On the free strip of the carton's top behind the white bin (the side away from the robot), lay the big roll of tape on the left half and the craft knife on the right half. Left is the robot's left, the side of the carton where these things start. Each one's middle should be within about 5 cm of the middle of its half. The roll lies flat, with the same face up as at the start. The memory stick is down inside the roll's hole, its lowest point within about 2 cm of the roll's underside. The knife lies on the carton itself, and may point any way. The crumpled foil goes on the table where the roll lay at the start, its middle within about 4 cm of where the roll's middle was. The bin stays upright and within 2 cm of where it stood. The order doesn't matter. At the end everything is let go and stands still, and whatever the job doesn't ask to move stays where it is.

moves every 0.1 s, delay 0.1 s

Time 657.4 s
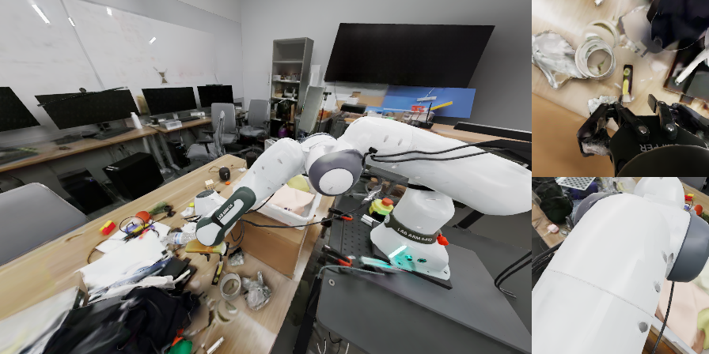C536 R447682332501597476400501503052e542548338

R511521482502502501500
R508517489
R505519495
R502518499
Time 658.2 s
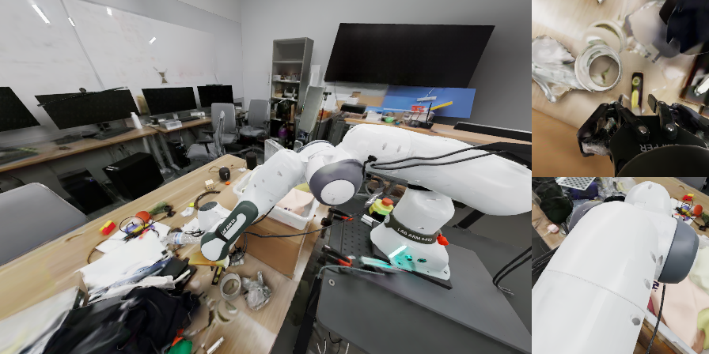C536 R452692327502597477400503504052e542553335

R494511498
R494512498
R494512498
R495512498
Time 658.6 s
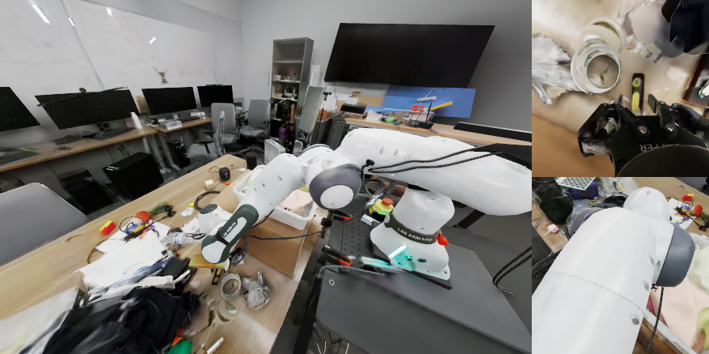C536 R451694326501597477400503505052e542556335

R495509499
R495506499
R495504500
R495502501
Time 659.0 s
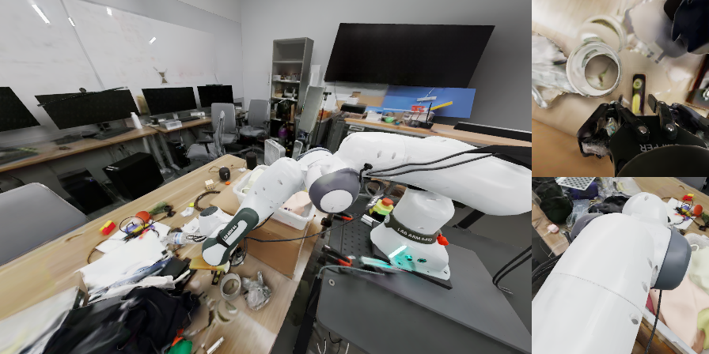C536 R451696326501597477400502505052e542558334

R496502501
R497502501
R498502500
hold
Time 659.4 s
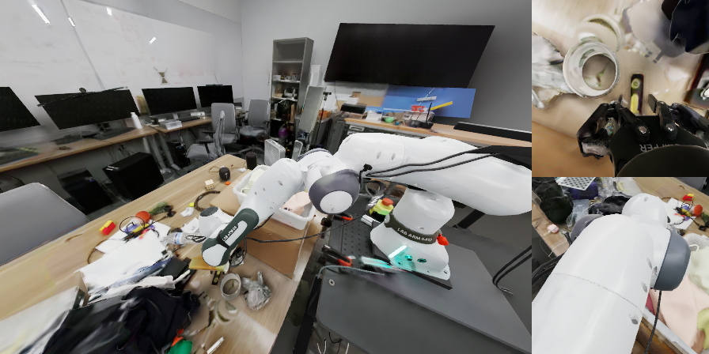C536 R450697326500597477400501505052e542559334

hold
hold
hold
hold
R501499501500500500460
